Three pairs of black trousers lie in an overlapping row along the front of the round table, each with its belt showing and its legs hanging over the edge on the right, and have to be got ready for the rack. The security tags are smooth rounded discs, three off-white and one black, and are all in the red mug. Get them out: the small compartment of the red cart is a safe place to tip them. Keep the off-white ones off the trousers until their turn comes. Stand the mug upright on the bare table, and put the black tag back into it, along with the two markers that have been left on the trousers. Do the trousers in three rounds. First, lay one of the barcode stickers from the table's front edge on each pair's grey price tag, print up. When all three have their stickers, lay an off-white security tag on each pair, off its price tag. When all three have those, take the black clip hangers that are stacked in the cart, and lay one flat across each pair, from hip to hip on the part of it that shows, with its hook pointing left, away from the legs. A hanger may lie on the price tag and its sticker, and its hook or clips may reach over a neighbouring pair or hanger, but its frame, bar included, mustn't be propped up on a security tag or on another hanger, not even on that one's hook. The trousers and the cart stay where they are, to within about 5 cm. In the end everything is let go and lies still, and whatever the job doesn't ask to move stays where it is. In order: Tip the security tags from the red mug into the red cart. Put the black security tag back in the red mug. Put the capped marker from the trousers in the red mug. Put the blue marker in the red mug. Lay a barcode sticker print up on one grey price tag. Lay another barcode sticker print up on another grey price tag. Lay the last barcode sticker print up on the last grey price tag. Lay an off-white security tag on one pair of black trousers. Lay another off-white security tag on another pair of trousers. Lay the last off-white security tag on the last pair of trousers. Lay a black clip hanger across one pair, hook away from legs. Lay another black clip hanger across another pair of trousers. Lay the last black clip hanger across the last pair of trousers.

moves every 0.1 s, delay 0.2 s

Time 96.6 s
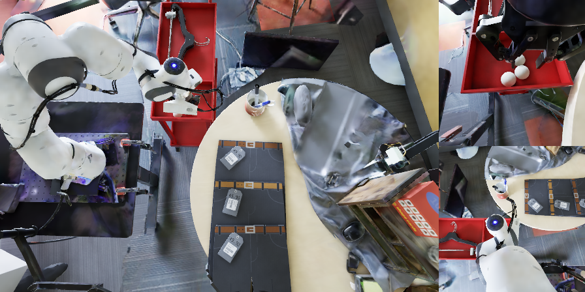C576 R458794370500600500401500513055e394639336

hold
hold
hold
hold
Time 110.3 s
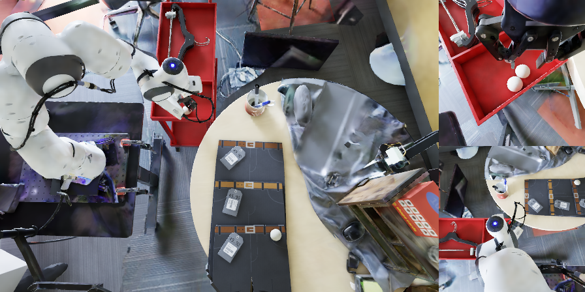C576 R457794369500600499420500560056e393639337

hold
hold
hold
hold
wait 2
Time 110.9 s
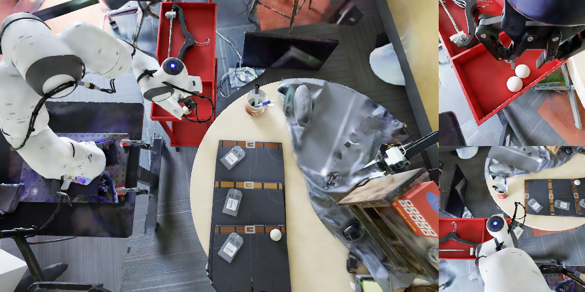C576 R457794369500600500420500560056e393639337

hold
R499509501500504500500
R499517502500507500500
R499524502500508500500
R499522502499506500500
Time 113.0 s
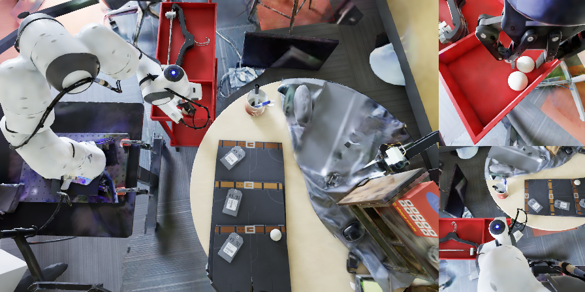C576 R457805369500600500428500569056e398646343

R501503502500501500467
R500501501500500500477
R500501500500500500477
R499501500499500500477
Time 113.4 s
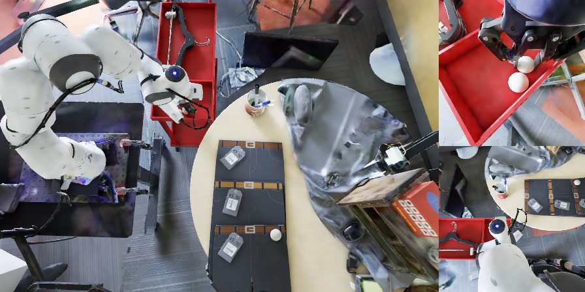C576 R457806370500600500429500571043e400647343

hold
hold
hold
hold
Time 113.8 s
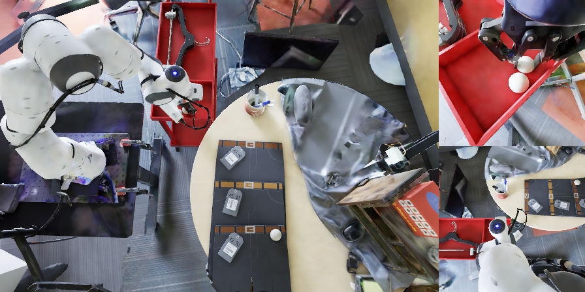C576 R457806370500600500430500571043e400647343

hold
hold
hold
hold
hold
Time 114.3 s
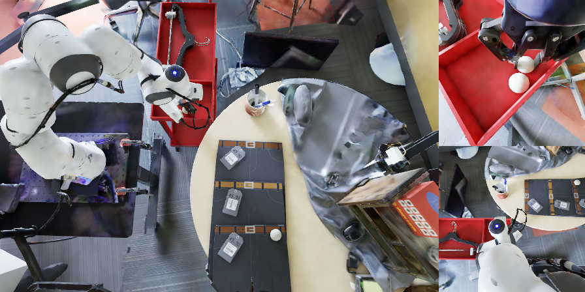C576 R457806370500600500429500571043e400647343

hold
hold
hold
hold
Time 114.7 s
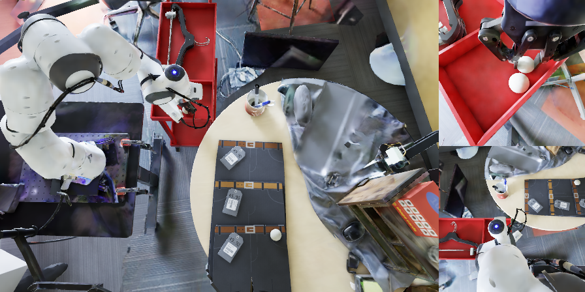C576 R457806370501600500429501571043e399647343

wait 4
R500483498
R500465498
R512452486500504500490
R525441474502507500490
R540443457502512499490
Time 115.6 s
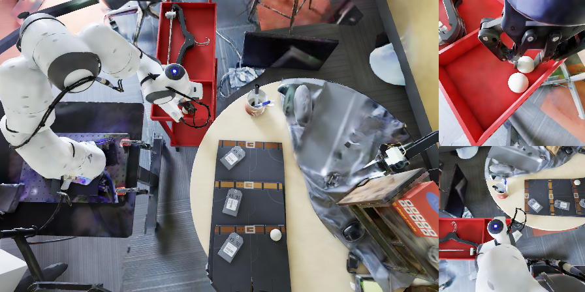C576 R458803369501600498430502571043e398645342

R549449443502516499490
R555458437503518499490
R557465435503519499490
R559469436503519499490
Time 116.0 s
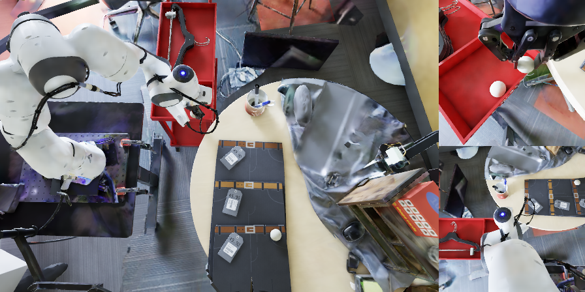C576 R473791355503600497440504580043e397641336

R559472438503519499490
R561476440503519499490
R563480441503519498490
R565485441503519498490
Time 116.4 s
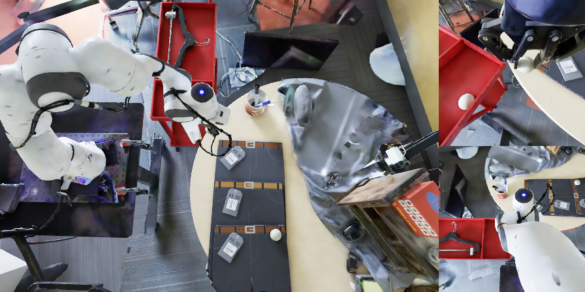C576 R490784334504600497457505590043e402641329

R566489441504520498490
R567492440504520498490
R568494440504520498490
R570495440505520498490
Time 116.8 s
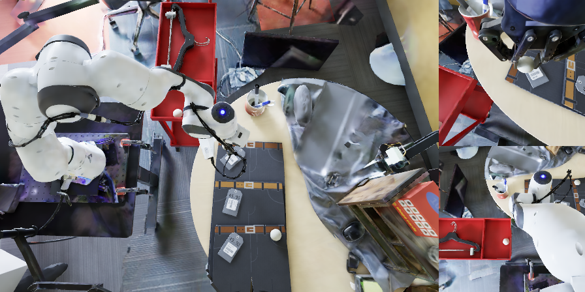C576 R508781314506600496475506597043e410646324

R571497440505520498490e541540472
R570499442505520497490
R568500444505519497490
R562502452506517497490
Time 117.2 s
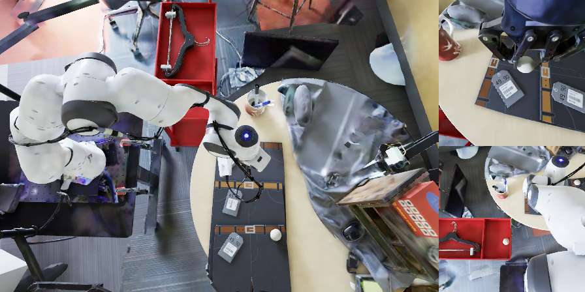C576 R526780294507600494495506600043e420656318

R558502457506515497490
R554508464506513497490
R551513469506511497490
R543521479506508497490
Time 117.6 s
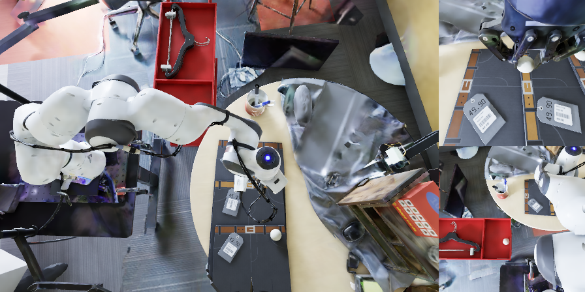C576 R540783279508599494510505599043e429669311

R537528487505505497490
R527524494505503498490
R521518497505502498490
R516505498506502498490
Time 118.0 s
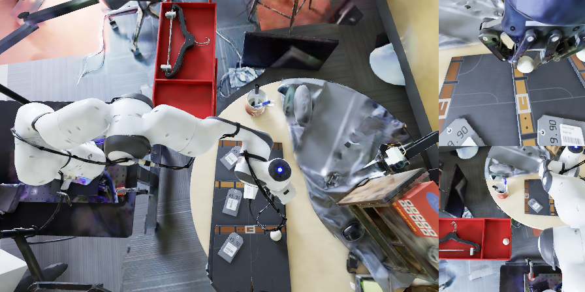C576 R549793274508599493516505599043e435682306

R512498498506502498490
R509498497506502498490
R507498497506501497490
R506498497506501497490
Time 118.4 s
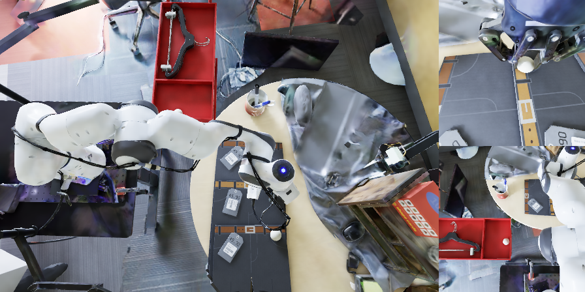C576 R551794274508599493516505599043e436688305

R505498497506501498490
R505498497505501498490
R504498497503500498490
R502498498
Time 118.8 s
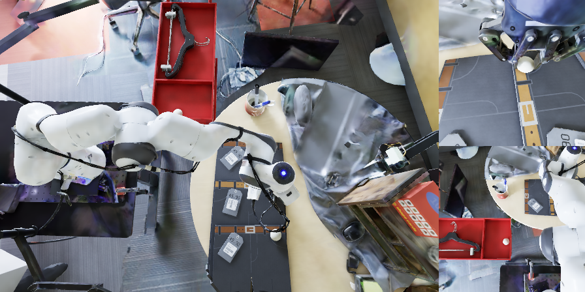C576 R552794274509600496518502598043e436689304

R501498499
R500498500
R500498500
R500498500
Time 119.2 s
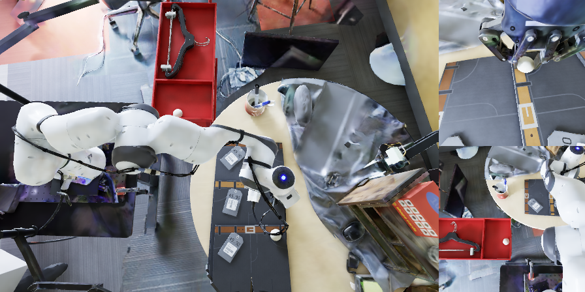C576 R552794274510599499518500598043e436689302

R500498500
R500498500
hold
hold
R499498500
